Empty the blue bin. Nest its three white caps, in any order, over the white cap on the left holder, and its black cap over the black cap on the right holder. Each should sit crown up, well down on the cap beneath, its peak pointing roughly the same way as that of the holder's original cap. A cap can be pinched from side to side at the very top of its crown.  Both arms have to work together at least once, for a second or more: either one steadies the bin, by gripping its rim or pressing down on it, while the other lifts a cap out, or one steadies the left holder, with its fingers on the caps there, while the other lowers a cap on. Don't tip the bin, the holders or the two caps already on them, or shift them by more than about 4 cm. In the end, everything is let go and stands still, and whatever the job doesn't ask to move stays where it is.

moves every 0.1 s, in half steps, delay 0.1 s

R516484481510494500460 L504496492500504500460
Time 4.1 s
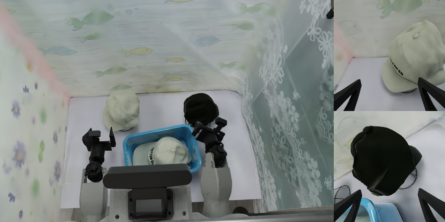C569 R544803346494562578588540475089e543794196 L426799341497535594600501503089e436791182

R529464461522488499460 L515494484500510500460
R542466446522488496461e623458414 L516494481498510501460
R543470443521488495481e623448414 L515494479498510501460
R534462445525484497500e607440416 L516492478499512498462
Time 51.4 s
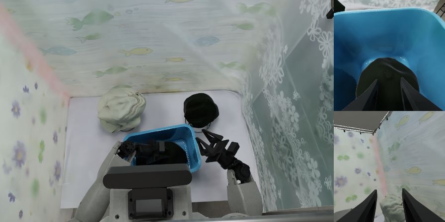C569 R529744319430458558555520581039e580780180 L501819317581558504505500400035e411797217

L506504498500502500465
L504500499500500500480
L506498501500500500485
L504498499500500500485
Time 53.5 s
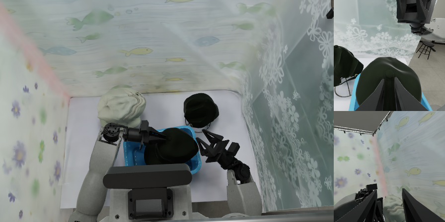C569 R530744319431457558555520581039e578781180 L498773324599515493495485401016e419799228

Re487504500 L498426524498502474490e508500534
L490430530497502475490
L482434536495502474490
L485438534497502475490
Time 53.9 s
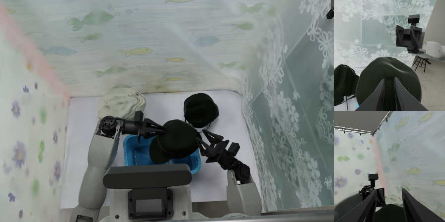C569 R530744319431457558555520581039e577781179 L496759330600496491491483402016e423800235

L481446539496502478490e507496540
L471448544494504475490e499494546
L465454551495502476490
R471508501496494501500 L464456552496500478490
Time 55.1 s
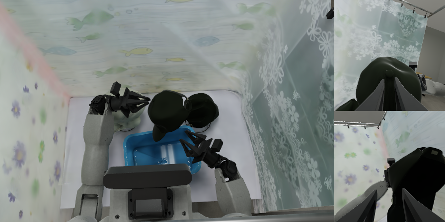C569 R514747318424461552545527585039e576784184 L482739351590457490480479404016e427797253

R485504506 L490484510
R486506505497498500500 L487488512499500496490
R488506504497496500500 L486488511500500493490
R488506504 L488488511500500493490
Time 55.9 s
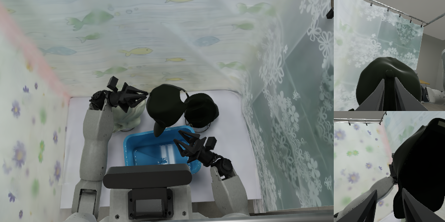C569 R509748319422463550541529586039e576786188 L481736354587453490478480405016e425796257

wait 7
R484494509
R470490520
R465484521
R474484519
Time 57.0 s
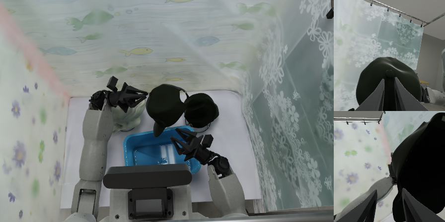C569 R504747322422463550541530586039e574788190 L481736354587452490478480405016e425796257

R479488515
R488494511
R490496507
R488498507
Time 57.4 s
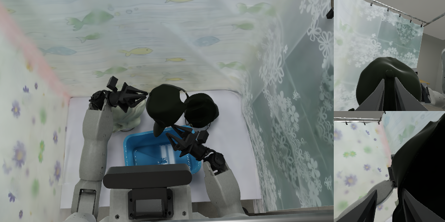C569 R501745324422463550542529586039e572790195 L481736354587452490478480405016e425796257

R486496508500502500500
R489494508
R488494507
R488494507
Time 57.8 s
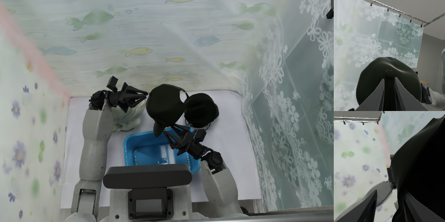C569 R498745326422463551542530586039e570791196 L481736354587452490478480405016e425796257

R494496505501500502460
R498498501501500502460
R500500500500500500475
R499500498500500500495
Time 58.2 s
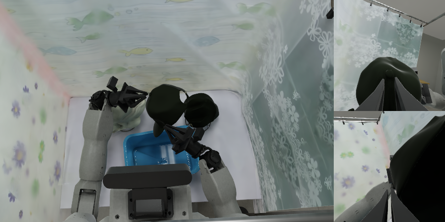C569 R498744327423463551542530585003e569792197 L480735353587452489477480405016e425796257

hold
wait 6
L500500500500500500537
L500500500500500500537
L500500500500500500530
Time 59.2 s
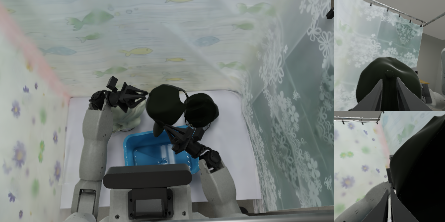C569 R498745327422464552543530585003e569792197 L480735353587452489477480405043e425796257

L500500500500500500509
hold
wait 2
L480498510
L458496521
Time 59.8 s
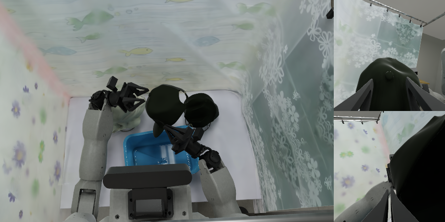C569 R498745327423463552543530585003e569792197 L479735354587452489477480405051e423795258

L445492521497498500500
L442492513494498499500
R500500500537516475497 L457496482488502494500e464502472
R500500500568532454497 L467500459482502493500e471510444
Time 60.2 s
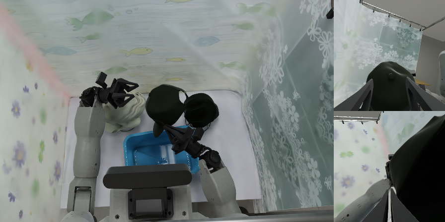C569 R498745327423463552549519585003e570792197 L468732357586449492478478405051e420795258

R499500498546522468497 L485508466488502497500
R499500498545522469497 L487510465488500497500
R500500500537518475497 L490500480492500496500
R500498497544520472497 L484494465490502493500
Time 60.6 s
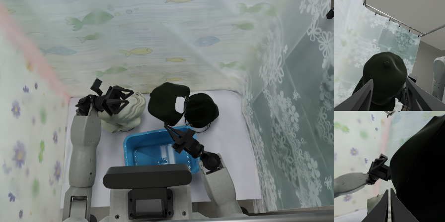C569 R498746327422464552562475575003e571792197 L465733349585447495476470408051e416797249

R500500500538518477497 L490500480489500496500e482502469
R500498500544520472497 L491502464488500494485e480504450
R501498502537518475497 L494504475492500499485
R501498502543522473497 L488500464490502497492
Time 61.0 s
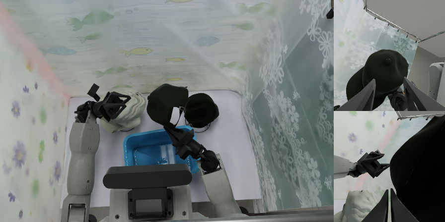C569 R497746326422465551561442554003e568792197 L463732344582443500475464410036e415798242

R504498502538520477497 L492502476492502496500
R501498502553526468497 L497500462491500494500e481500452
R501498502574536452497 L501498452485500494500e478500434
R501498502590544443497 L501500434484502495500
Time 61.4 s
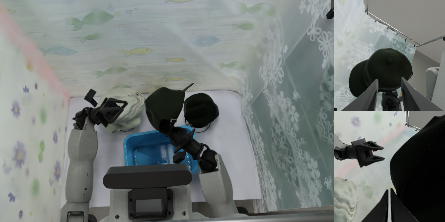C569 R498745327422464551551416518003e561793196 L462731338580440504473459413036e414798233

R499498498601550435497 L501504437484502495500
R498500497616556424497 L502502439482502493500e482492419
R495502494629562412497e581492512 L505498439483502490500e474488417
R493504490639564402497e619488519 L508510447488502497500
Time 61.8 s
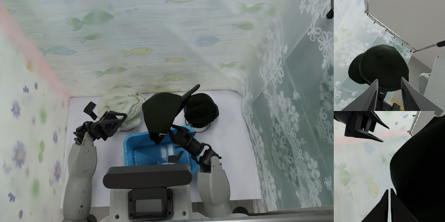C569 R499743329426462555532408478003e555794195 L462730326576436510469450419036e412798219

R490504483626554409497e623488521 L507514472493500500500
R485500474644554398497e635484527 L507512480494500499500e471486467
R489514458628532417497e642476527 L511514484e463486477
R495528446608512435497e646470526 L512522483
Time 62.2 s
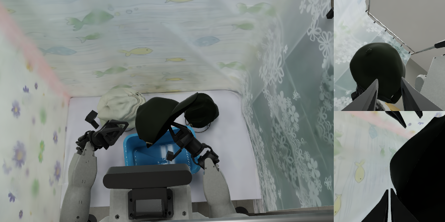C569 R500745330428463558493420441004e566792196 L464733321576436512468448421036e408796211

R500540443583496451497e641466525 L510522490
R501538457553490468497e612470524 L508512494
R506534468530488483497e590474520 L506510495e482494496
R510524483512490493497 L505510496e479492495
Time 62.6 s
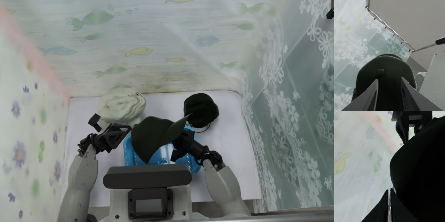C569 R501751322417461541482450415004e583788199 L466735319576436512469448421036e405794209

R510518490506494498497 L505512496
R506512491504494499497e545484517 L503510498
R505512494504496499497e554480519 L503510498
R508512494506494498497 L503510498
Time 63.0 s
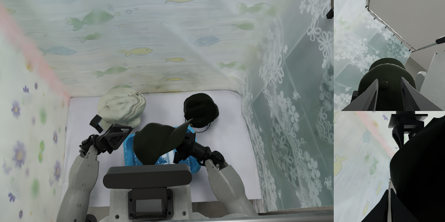C569 R501754320416460536486451414004e591785201 L466736319576436512469447421036e404794208

R512508496506496498497 L506510498
R506506495506496501497e538484517 L503508498
R505504496e534486515 L503506498
R504500499 L502504499
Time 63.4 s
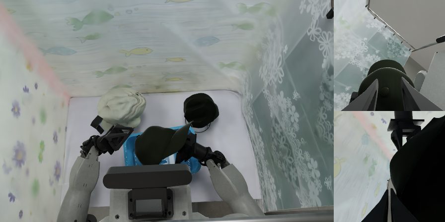C569 R502757318414460532488454412004e597783203 L467738318576436512469447421036e404794208

R506494505
R501496502
hold
hold
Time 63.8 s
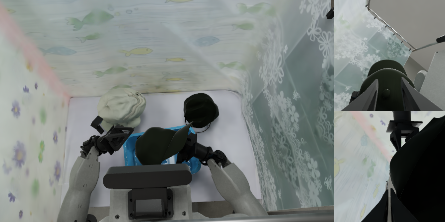C569 R503756319414460533487455412004e599782205 L467738318576437512469447421036e404794207

hold
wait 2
L514498499
L527494500
L527492500
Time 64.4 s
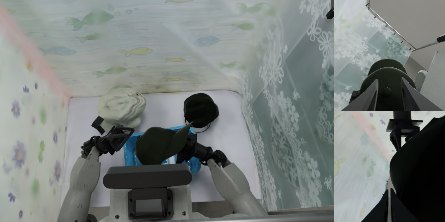C569 R503756319414460533487455412004e599782205 L469739318577437513469446422036e404794207

L514492499
L512490499
L514490499
L516490501
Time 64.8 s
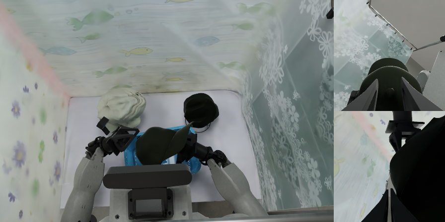C569 R503756319414460533487455412004e599782205 L472738318577437513469446422036e407795207

L516490501
L514492499
L514490499
L510492500502500499465
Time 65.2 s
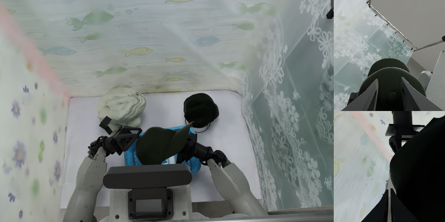C569 R503756319415460533487455412004e599782205 L475738318576437513469446422036e408795208

L504494499502500499465
L504498499500500500480
L503498500500500500485
L503498500500500500485
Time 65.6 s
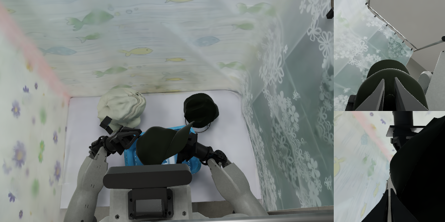C569 R503756320415459533487455412003e599782205 L475737318576436513469447421016e409795208

L503498500500500500485
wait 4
R500500500500500500540
R500498500500500500540
R500498500500500500534 L499496498
R501498502500500500514 L494496499
R500498500 L496496498
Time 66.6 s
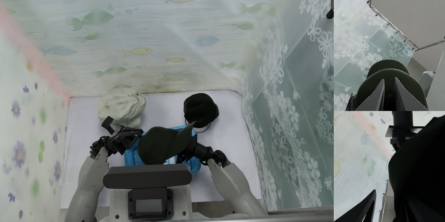C569 R503756319415459533487455412045e599782205 L476737318576437513469446421016e409795208

hold
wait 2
R527514493497510500500
R552526483496522501500
R562536476494524499500
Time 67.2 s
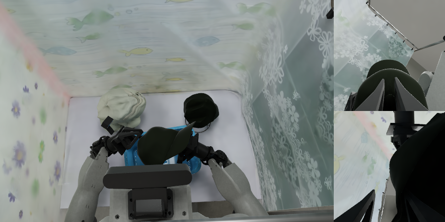C569 R509755320418458538481456412046e600779201 L476737318576436513469447421016e409795208

R558544477481522502500e537444433
R563538488474522502500e543440441
R543522491483512498500
R536520495483510498500 L523498521501496512490
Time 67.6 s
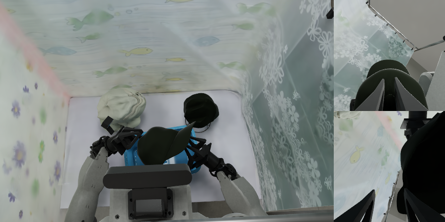C569 R520763317424465555469446422046e604771189 L476737318576436513469447421016e409796210

R539522496477512502500 L545498541501490524490
R540516497480512503500 L543492541503490525490
R540528493477512502500 L540486537505492521490
R545532497475514503500 L549492546503490525490
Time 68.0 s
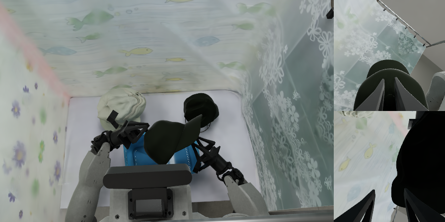C569 R528766318430471565464436433046e606765182 L484737325584449518483444419016e410797217

R543526498481514502500 L544496539504492522490
R544534499481512502500e504476475 L539488539504494519490
R552540503478514504500e501478474 L545494544502490523490e494500562
R551542505478514501500 L542496543502490523490e490498560
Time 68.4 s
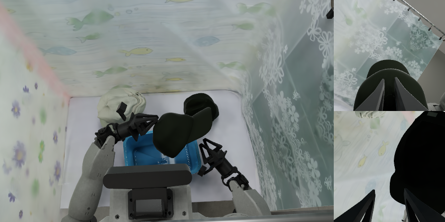C569 R538770318438479575459427446046e606761177 L494737334590465524499442419016e411798227

R551544505478514501500 L541490539505492521490
R556550505478514504500 L541494545503490525490
R555550504478514504500 L539494546502490523490
R531532502486508501500e473506480 L543490545504492522490e492488576
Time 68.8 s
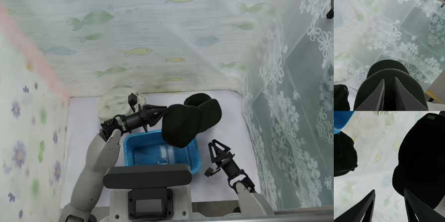C569 R548778320446489583456419461046e605759173 L502736342594480529513444418016e411797239

R508512497e468514484 L553494548505490526490e490484584
R502506499 L538496544505492524490
R499504498 L530502547507490522490
L541516552505488524490e496480568
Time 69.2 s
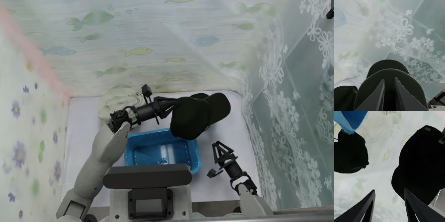C569 R550780320448492585456417465046e600760170 L510735350594493534526450417016e411795252

Re474514492 L544518542504490522490e489478566
Re467518489 L540516540504494522490
L530516557506488525490
L534518552505488524490
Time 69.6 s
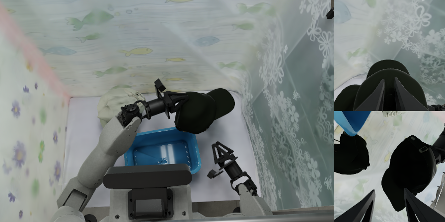C569 R550781319447493585456417466046e598761169 L520742360590512542543459420016e412791265

L543518545504490522490e502472566
Re465518493 L551518545504492522490e500466574
Re458522491 L542516546507492522490
L527514560508488524490
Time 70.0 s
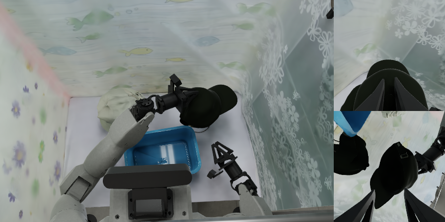C569 R550781320448492585456417465046e596763168 L529747367585525546552468421016e415786277

L536516558506486525490e520466567
L547516540503492520490e516464565
Re465518493 L545514541504494522490
Re457520492 L537514557505488524490
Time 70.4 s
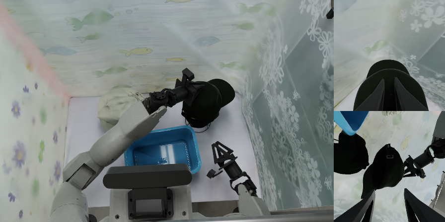C569 R549781319446493584455418465046e592764167 L537753373578536550560477423016e418781286

L538516551504490522490
L542526536499496518490e520456560
L541544532493500520490e511450562
Re465516496 L529540536493500520490
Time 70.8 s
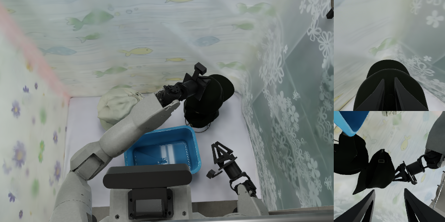C569 R550781319447492585456417465046e588766166 L547760379571549550564484425016e425775295

Re456520495 L513542545491496522490
L521552529487500520490e522460543
L526544511486502515490e509458543
L516544508488502517490
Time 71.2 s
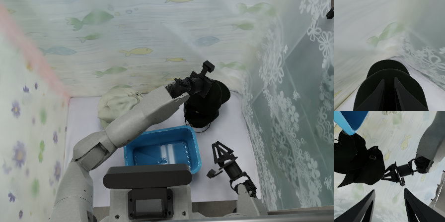C569 R549781319447492585456417465046e583768166 L550773383564563544566486426016e428769303

Re466516498 L504546519487500520490
Re458518497 L506540511490500513490e509468528
L507536502493500510490e499466528
L501534502492502513490
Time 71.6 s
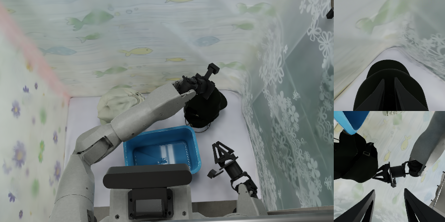C569 R550781319448492585456417465046e580769166 L553781383557572538566487426016e430764308

L494532509493500510490
Re466514501 L495532504494500509490e494474519
Re459518498 L498526497496500505490e487468522
L496514501499500506490
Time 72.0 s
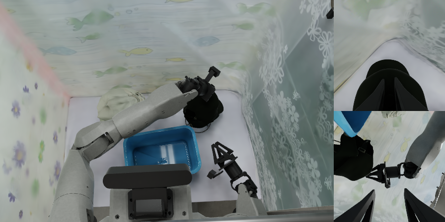C569 R550781319447492585455418465046e578770165 L552790382552579534566488426016e430760311

L491500512
L494508505e485470521
Re466514501 L494512502500500503490e482460526
Re458516501 L490508507
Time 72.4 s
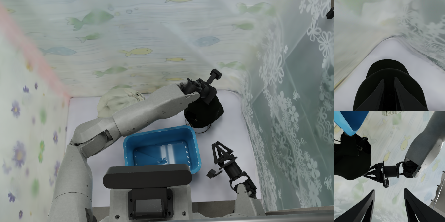C569 R549781319446493584455418465046e574772165 L552791381551579533566488426016e428756314

L491502512500498503490
L492514503e489470518
L496512501e486458525
Re475510503 L493500508
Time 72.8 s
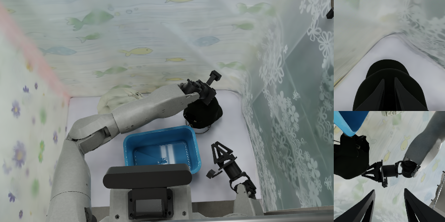C569 R550781319447492585456417465046e570773165 L552793381551580533566488426016e426751317

Re474510502 L491494512
L493502508
L493504508
L493504508
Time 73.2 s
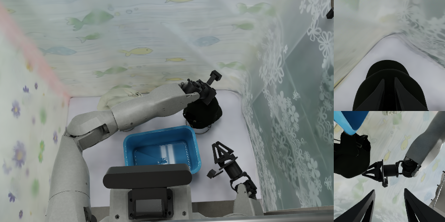C569 R550781319448492585456417465046e568774165 L552792382551580533566488426016e425748319

L495504506
L495502504
L497502502
hold
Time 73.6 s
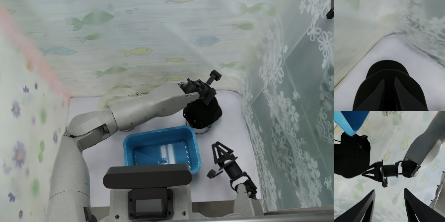C569 R550781319447492584456417465046e568774165 L551792382551580532566487426016e425748319

L498500501500500500537
L498500501500500500537
L498500501500500500530
L500500500500500500509
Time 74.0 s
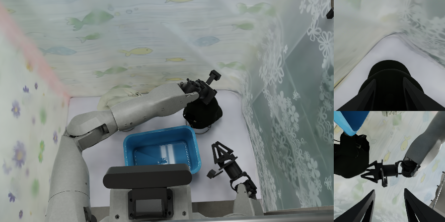C569 R550781319447492584456417465046e568774165 L551792382551580533567488426051e425748319

hold
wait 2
L506456505
L510416510
L523390511
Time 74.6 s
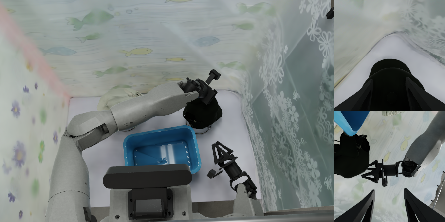C569 R550781319447492584456417465046e568774165 L549788383549581532568487428051e426745320

L533380508e517426540
L531430495e511442529
L516468495e506468515
L506492498
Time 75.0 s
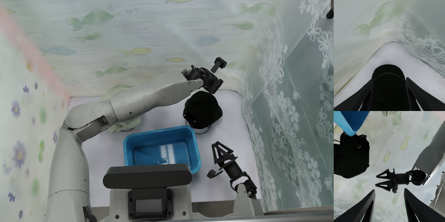C569 R550781319447492584456417465046e568774165 L554770386551579534567488427051e427737324

L504508492
L502506493
L502502496
hold
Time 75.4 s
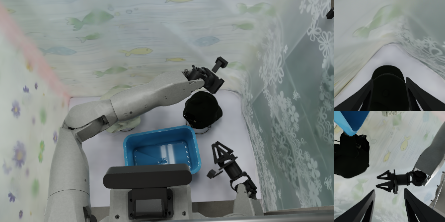C569 R550781319447492584456417465046e568774165 L554771385550580533567488427051e427737325

hold
hold
hold
hold
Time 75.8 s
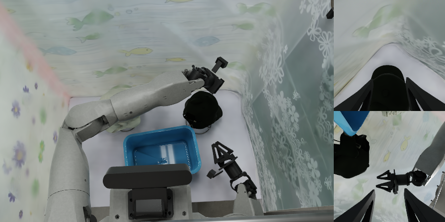C569 R550781319447492584456417465046e568774165 L554771385551580533567488427051e427737325

hold
hold
hold
hold
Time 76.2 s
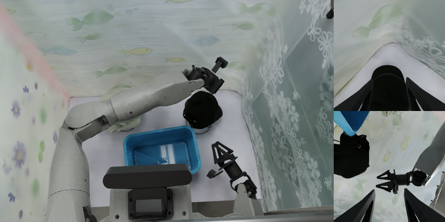C569 R550781319447492584456417465046e568774165 L554771385551580533567488427051e427737325

hold
hold
hold
hold
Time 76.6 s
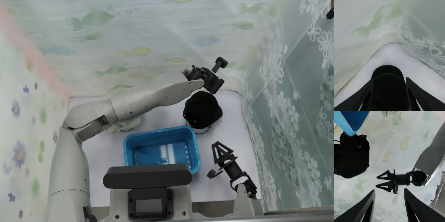C569 R550781319447492584456417465046e568774165 L554771385551580533567488427051e427737325

done
